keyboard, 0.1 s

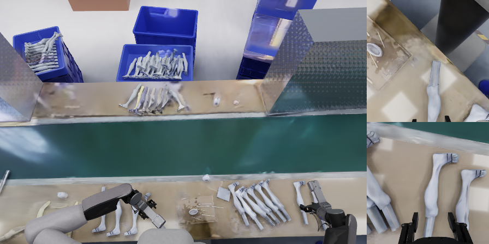R 647 1204 187, 9 93 35, 98 -15 13, 51. L -157 1199 155, 21 97 -13, -65 4 -76, 50. Camera 1309, 1 87 49, 100 -1 0

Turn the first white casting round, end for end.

R> x1 L> a5 f1 w1 i1 e2 j2
